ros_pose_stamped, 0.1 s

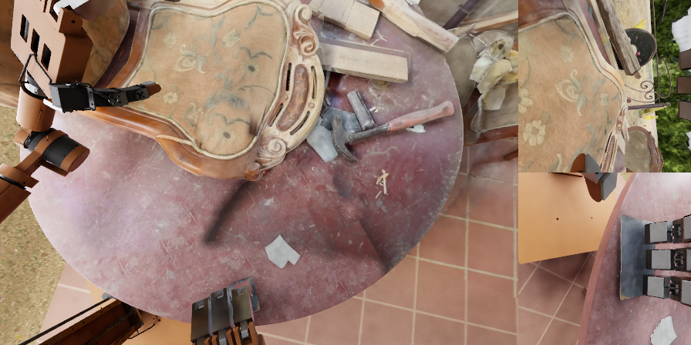R 236 -107 23, -19 -5 -98, -87 -46 19, 63, tips -133 -47 137, -168 -121 128, -146 -150 120, -119 -174 115. L 402 435 190, 55 4 -83, 53 75 39, 121, tips -131 38 143, -216 178 107, -191 208 105, -161 232 94. Camera 433 63 565, 11 18 -98, 87 -50 1
right_pose: {position: {x: 0.2362, y: -0.1066, z: 0.0232}, orientation: {x: 0.853, y: -0.513, z: -0.068, w: 0.071}}
right_gripper: {position: 0.0633}
right_thumb: {thumb_x: -0.1330, thumb_y: -0.0465, thumb_z: 0.1367}
right_index: {index_x: -0.1677, index_y: -0.1210, index_z: 0.1279}
right_middle: {middle_x: -0.1460, middle_y: -0.1499, middle_z: 0.1204}
right_ring: {ring_x: -0.1187, ring_y: -0.1745, ring_z: 0.1151}
left_pose: {position: {x: 0.4016, y: 0.4355, z: 0.1899}, orientation: {x: 0.332, y: 0.898, z: 0.121, w: 0.263}}
left_gripper: {position: 0.1210}
left_thumb: {thumb_x: -0.1315, thumb_y: 0.0375, thumb_z: 0.1432}
left_index: {index_x: -0.2163, index_y: 0.1779, index_z: 0.1067}
left_middle: {middle_x: -0.1910, middle_y: 0.2085, middle_z: 0.1053}
left_ring: {ring_x: -0.1610, ring_y: 0.2324, ring_z: 0.0939}

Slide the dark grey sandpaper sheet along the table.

right_pose: {position: {x: 0.2340, y: -0.1156, z: 0.0222}, orientation: {x: 0.852, y: -0.512, z: -0.070, w: 0.079}}
right_gripper: {position: 0.0621}
right_thumb: {thumb_x: -0.1331, thumb_y: -0.0463, thumb_z: 0.1368}
right_index: {index_x: -0.1674, index_y: -0.1209, index_z: 0.1285}
right_middle: {middle_x: -0.1461, middle_y: -0.1499, middle_z: 0.1202}
right_ring: {ring_x: -0.1183, ring_y: -0.1743, ring_z: 0.1156}
left_pose: {position: {x: 0.4017, y: 0.4355, z: 0.1901}, orientation: {x: 0.332, y: 0.898, z: 0.121, w: 0.263}}
left_index: {index_x: -0.2158, index_y: 0.1775, index_z: 0.1072}
left_middle: {middle_x: -0.1907, middle_y: 0.2083, middle_z: 0.1056}
left_ring: {ring_x: -0.1604, ring_y: 0.2319, ring_z: 0.0944}
